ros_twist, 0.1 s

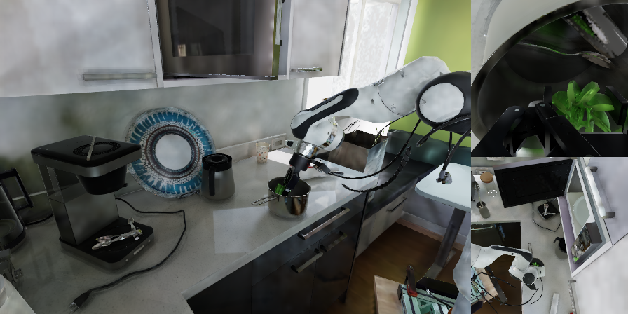R 517 -317 78, 32 31 -90, -31 93 20, 58. Camera 323 539 561, 40 -84 -36, -90 -43 0

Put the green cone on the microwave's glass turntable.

twist: {linear: {x: -0.001, y: -0.001, z: 0.188}, angular: {x: 0.02, y: 0.03, z: -0.01}}
gripper: {position: 0.018}
